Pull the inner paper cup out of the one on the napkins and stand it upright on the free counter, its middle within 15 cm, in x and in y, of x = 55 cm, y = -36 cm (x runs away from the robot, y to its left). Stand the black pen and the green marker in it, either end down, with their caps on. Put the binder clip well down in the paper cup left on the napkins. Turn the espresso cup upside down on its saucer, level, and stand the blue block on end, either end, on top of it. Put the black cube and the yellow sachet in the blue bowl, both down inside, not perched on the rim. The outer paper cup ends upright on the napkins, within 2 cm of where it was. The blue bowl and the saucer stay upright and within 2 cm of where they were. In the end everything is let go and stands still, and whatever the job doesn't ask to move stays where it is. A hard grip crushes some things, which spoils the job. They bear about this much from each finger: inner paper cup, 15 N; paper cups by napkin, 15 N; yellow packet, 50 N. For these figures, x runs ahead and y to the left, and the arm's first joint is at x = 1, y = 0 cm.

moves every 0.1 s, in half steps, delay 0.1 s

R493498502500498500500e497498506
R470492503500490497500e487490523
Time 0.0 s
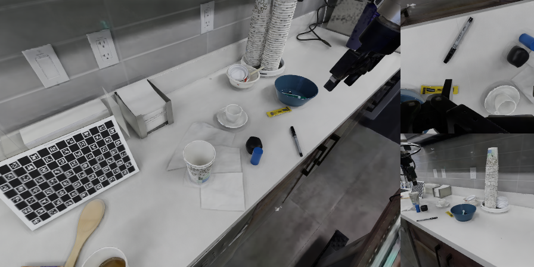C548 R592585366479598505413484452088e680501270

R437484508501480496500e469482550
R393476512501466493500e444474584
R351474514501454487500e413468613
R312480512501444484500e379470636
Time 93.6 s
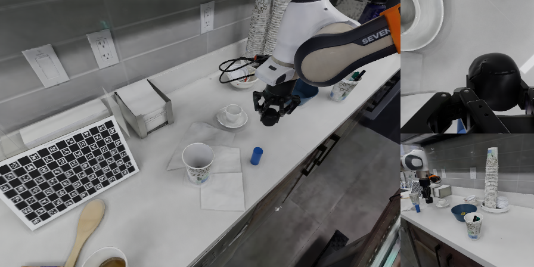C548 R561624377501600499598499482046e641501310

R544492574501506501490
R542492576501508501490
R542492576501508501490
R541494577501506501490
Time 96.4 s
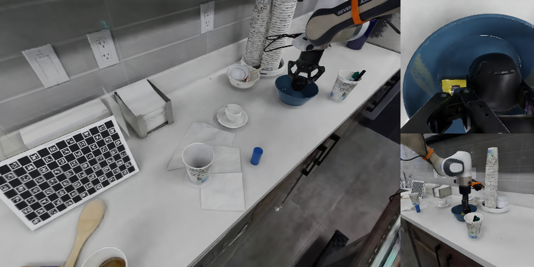C548 R608635438500600498593499462046e642515339

R491548522
R491530522
R493516520
R493508520
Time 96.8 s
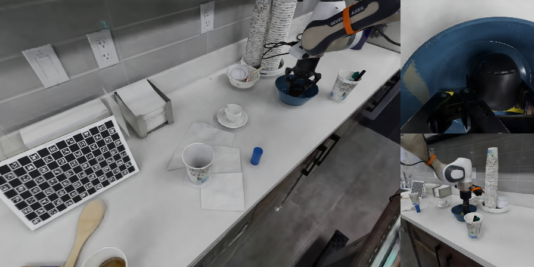C548 R608642439501600498593498462046e641518341

R493508520
R493508520504502501521
R493508520504502501521
R492508517503502500521
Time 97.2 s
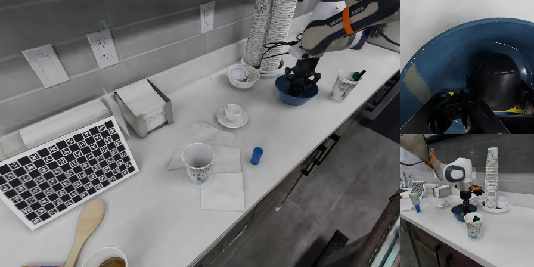C548 R607642440500600499592499462053e641518342

R496508513503500500514
R499506507501500499505
hold
R500474500
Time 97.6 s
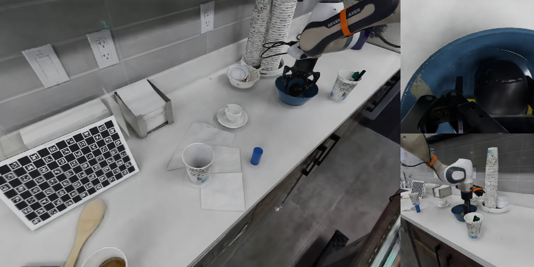C548 R607643441500600500592500462066e641519343

R500448497
R500412494500500500516
R502384489497500500516
R506376481496500499513
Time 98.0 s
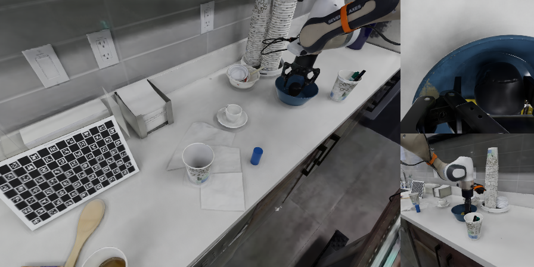C548 R606638444500600501592501462074e641518342

R509382478
R509420475
R511454475
R511482475
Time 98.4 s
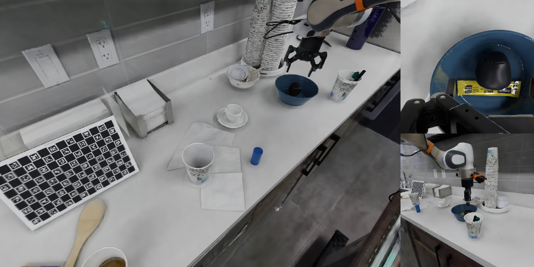C548 R605623444498600501592502462082e643514338

R512494478
R512494478
R512494478
R510494482
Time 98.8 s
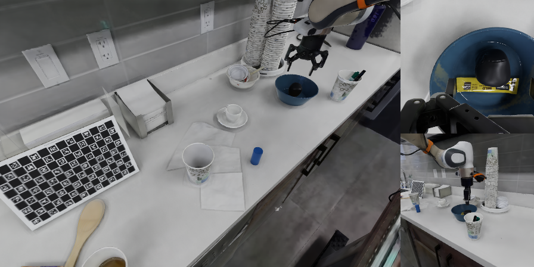C548 R605622443499600500592501462082e643514337

R509492487
R507492490
R507494493
R505496494
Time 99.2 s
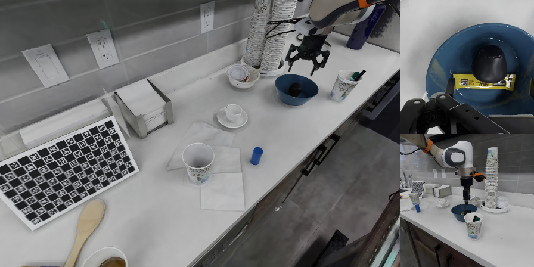C548 R606622442499600499593500462082e643513336

R504500496
hold
hold
R497502503
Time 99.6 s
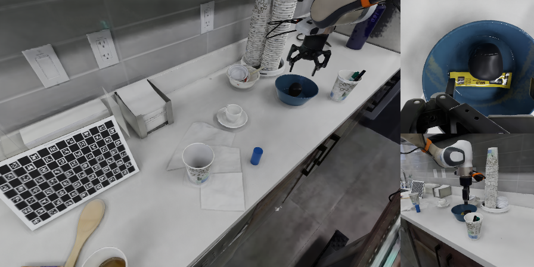C548 R607621441500600499593499462082e644513335

R499502504
R497500506
R499500504
R499500504
R499500504
R499500504
R499500504
R499500504
R499502504
R499502504
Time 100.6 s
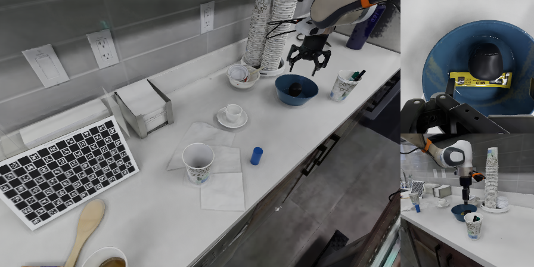C548 R607621441500600499592499462082e643513335

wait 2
R487502496500504503500e499500499
R451506483498514511500e496498496
R401508460497528524500e491494489
R346512432489544539500e486490480
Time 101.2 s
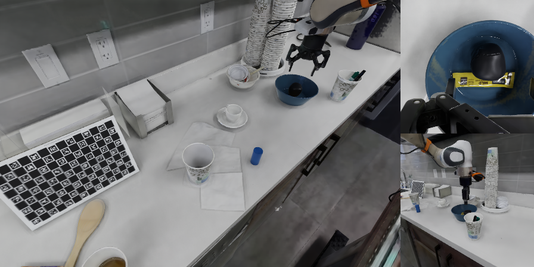C548 R603621440497600500590502457082e643512335

R306510405483560549500e483486471
R289502381476572554500e484480461
R291492367469582553500e486476455
R307486359463588550500e489472450
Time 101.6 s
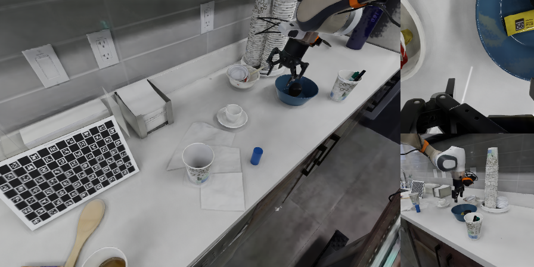C548 R576624430475597496573516433082e640512333

R333484359457590545500e493472448
R366484367455586538500e497474449
R400488384455578529500e499476453
R432488405462564522500e503478460
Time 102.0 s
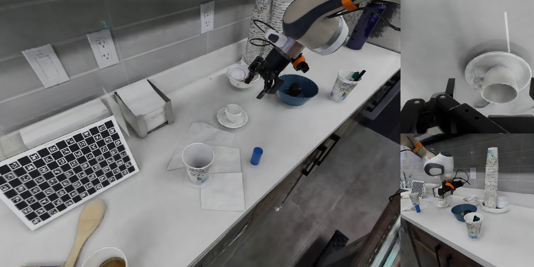C548 R548623411452587493534512407082e637510327

R461490433473546516500e505482470
R484490461484528509500e509486478
R497490479492514506500
R502490489496508504500
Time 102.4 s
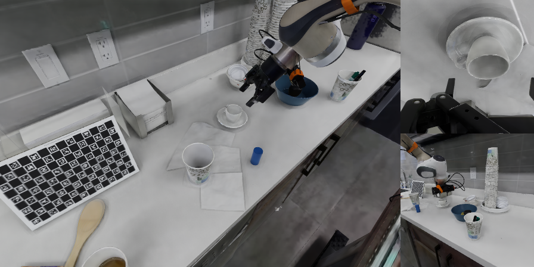C548 R541623402444583494511500401082e636508324

R501490490497504503500
R500490492
R500490492
R500490492
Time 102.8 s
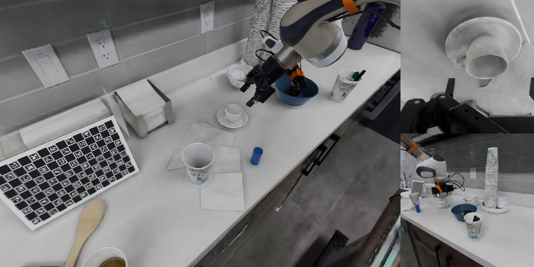C548 R541622401444583494510499400082e637508323

R500492492
R500496494
hold
hold
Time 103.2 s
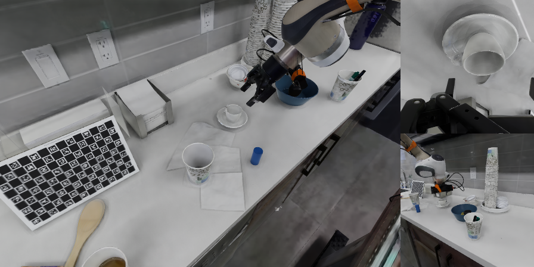C548 R541621400443582494509499400082e637507323

hold
hold
hold
hold
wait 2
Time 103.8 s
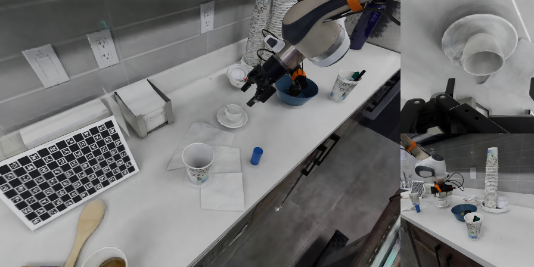C548 R541621400443582494509499400082e637507322

hold
R500508497500514500500
R498514493501528501500
R501520487500540500500
R502520480499546499500
R495528479499542499500
